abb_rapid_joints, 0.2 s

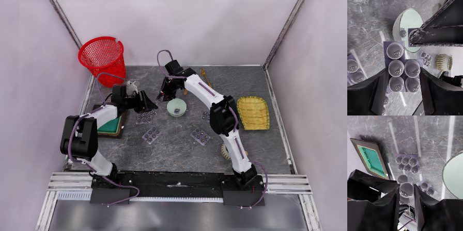R joints 35 135 126 -50 -20 53, 404 88 127, 19 57 -80, -15 -79 -60, 22. L joints -8 94 51 1 43 -28, 355 126 116, 45 -75 -49, -21 -62 76, 50. Camera -170 -23 956, 49 4 -87, 2 -100 -4
T_ROB_R: MoveAbsJ [34.8,135.4,126.4,-50.1,-19.9,53.3], vmax, fine, tool0;
T_ROB_R: g_MoveTo 21.9;
T_ROB_L: MoveAbsJ [-7.7,93.9,50.6,1.0,42.5,-28.4], vmax, fine, tool0;
T_ROB_L: g_MoveTo 49.8;

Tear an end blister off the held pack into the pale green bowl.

T_ROB_R: MoveAbsJ [31.9,136.6,130.1,-65.6,-3.4,48.8], vmax, fine, tool0;
T_ROB_R: g_MoveTo 17.5;
T_ROB_L: MoveAbsJ [-7.7,94.0,50.8,0.6,43.1,-27.7], vmax, fine, tool0;
T_ROB_L: g_MoveTo 42.7;
